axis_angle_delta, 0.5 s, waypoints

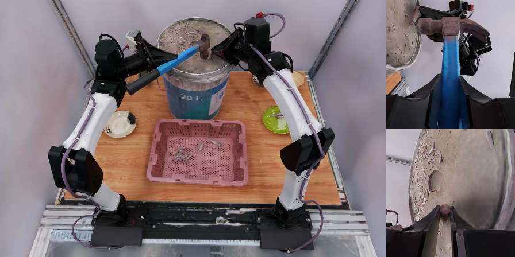R 487 -53 389, 81 46 -36, 1 -62 -78, 14. L 388 86 442, 47 -88 4, -9 0 100, 25. Camera -175 5 968, 51 3 -86, 2 -100 -2

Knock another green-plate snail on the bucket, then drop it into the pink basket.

right position: -6.3 -3.5 9.2; rotation: -0.35 -0.89 0.30 13.1; gripper: 0.0
left position: -1.8 1.8 4.9; rotation: -0.10 -0.91 0.39 7.0; gripper: 0.0
